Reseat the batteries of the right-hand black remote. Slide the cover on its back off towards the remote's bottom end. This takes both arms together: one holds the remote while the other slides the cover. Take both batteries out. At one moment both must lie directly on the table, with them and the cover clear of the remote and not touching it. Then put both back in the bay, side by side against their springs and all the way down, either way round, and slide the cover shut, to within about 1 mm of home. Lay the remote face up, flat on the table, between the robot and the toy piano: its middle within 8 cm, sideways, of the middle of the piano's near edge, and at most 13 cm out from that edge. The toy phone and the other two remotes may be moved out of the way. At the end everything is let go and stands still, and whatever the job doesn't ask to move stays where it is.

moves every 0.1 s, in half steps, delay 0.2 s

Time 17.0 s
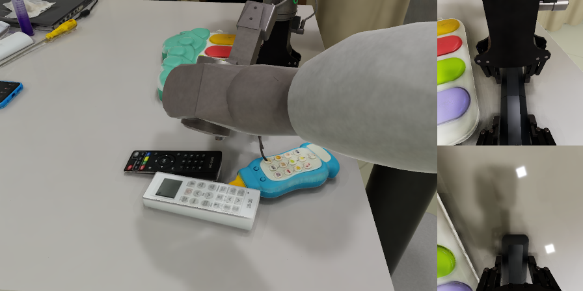C540 R526599413500600500591500459038e534481473 L520600398534557574591500458040e542523291

R502508500498500500495 L501504496
R502508500498500500495e497512509 L501504496
R502508502500500500495 L501504496
R502508502500500500506 L501504496
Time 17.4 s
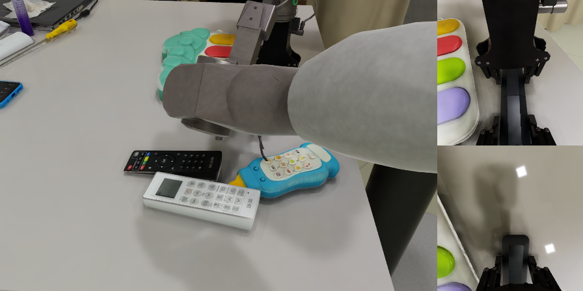C540 R526600413500600500591500459038e534482473 L520600398534557574591500458040e542523291

R502508502 L501504496
R502508502 L501504496
R502508502 L501504496
R502508502 L501504496
R502508502 L501504496
R502508502 L501504496
R502508502 L501504496
R502508502 L501504496
R502508502 L501504496
R503504504 L501504496
R503500508 L501504496
R506500513 L501504496
R509500519 L501504496
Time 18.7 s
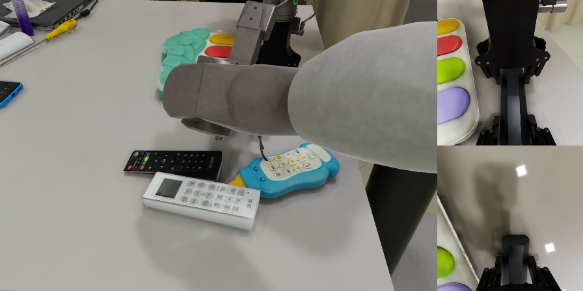C540 R526600413500600499591500459037e534482474 L520600398534557574591500458040e542523291

R507502519 L501504496
R504502516 L501504496
R504498512 L501504496
R503494508 L501504496
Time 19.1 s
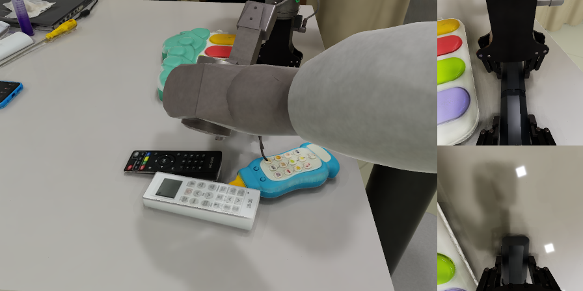C540 R528599416500600499591500459037e535482476 L520600398534557574591500458040e542523291

R499484504 L501504496
R498474502 L501504496
R488470500498496500500 L501504496
R478472501498492500500 L501504496
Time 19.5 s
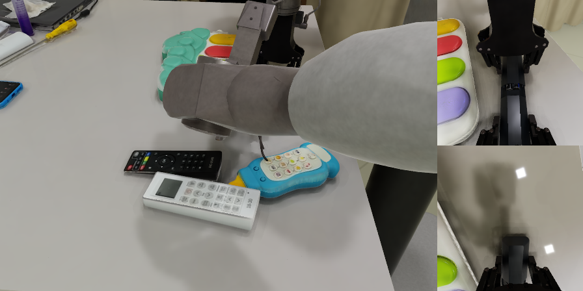C540 R528597417501600500591499458037e536481478 L520600398534557575591500458040e542523291

R444476505500486502500 L501504496
R420480504500480502500 L501504496
R405486503500478502500e496490476 L501504496
R404492505500476500500e494482458 L501504496
